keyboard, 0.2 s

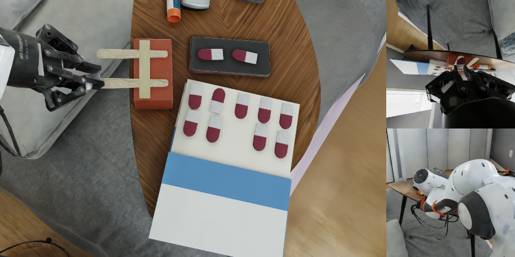R -150 548 239, 62 77 15, -23 -1 97, 25. Camera 629, 3 96 27, 100 -3 0

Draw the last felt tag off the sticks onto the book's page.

> d26 f2 s5 q6 x25
